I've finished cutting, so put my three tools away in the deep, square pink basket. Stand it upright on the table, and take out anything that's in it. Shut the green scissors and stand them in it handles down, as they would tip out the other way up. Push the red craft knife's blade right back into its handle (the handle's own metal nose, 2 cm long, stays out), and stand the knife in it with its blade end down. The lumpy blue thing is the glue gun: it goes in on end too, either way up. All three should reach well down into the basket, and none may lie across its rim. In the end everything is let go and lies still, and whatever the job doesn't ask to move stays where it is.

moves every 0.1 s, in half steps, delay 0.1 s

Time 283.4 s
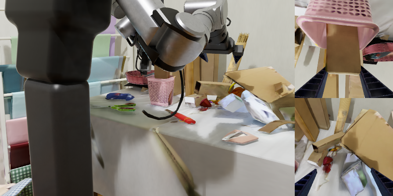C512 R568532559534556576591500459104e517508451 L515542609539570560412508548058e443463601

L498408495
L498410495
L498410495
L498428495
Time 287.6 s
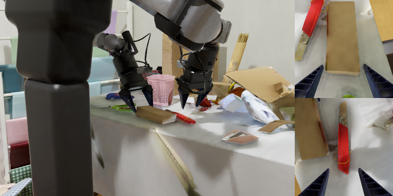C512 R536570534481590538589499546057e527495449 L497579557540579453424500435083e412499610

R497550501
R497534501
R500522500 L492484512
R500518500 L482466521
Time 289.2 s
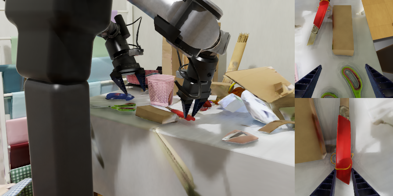C512 R535577535480591537588500547030e527497451 L489563566540579453424500435087e402489618

R500446500
R499462502
R498482499
R500492500
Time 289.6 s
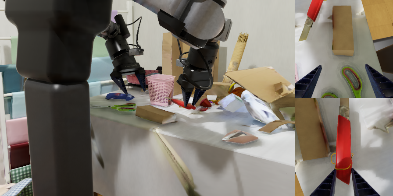C512 R536568535480591537588500547030e529493450 L489563566540579453424500435087e402489618

hold
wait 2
R497494501501508504490 L487502506502496505500
R497490503501518509490 L477502513504490512500
R496480507502532518490 L456504525510482520500
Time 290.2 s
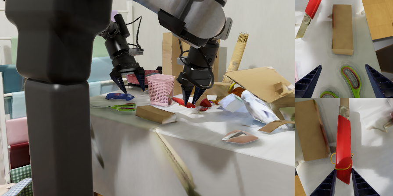C512 R535567535480590538590502543030e529492449 L488563567539580455426498433087e401488618

R494474511504542525490 L440506532512476525500
R495470513504548527490 L437504531512476525493
R496470511503550528490 L443504529511478523493
R494470513504548531490 L454504524511480518479
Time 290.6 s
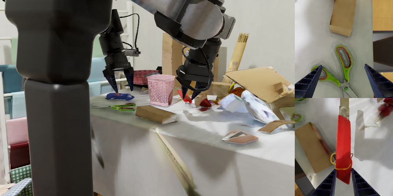C512 R534561537477586547597519513030e527493447 L476564573531589468440492421083e399483620

R494470513504548533490 L459504522510482514482e489500501
R494472513503548535490 L447504526513478517489e487500502
R495474513503546535490 L436504533518470523500
R495476515502546537490 L434504532518468523500
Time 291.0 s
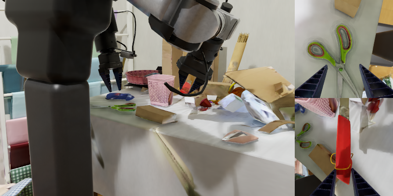C512 R532555540475579557588543480030e524495444 L466565579523595481456493411063e396481621

R495476515502544539490 L438504532519470519500
R493476514501542540490 L454504524514478513500
R493476514501542540490 L470502515509486510500
R493478514500542542490 L484502509504494506500
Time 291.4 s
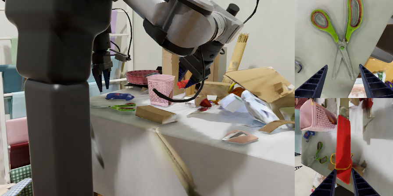C512 R530550543473571566561565455030e520497443 L455565585513599495474499403063e396480621

R493480514500540542490 L495502502e494508498
R494482517500538544490 Le494508498
R492482516499538546490
R492482516501536547490
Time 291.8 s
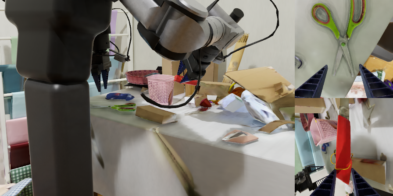C512 R528546546472562573522579442030e517500441 L454565585511599497475500403063e396481621

R490484516501534547490
R492486516498534548490
R492486518500532551490
R490488518500530551490e475524504
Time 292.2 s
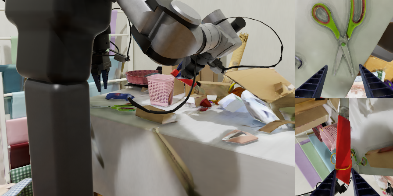C512 R526542550471552580478578442030e513503441 L454565585512599497475500403063e396481621

R490492518500528551490
R489490520499528552490
R487492519498526554490
R487492519498522554490
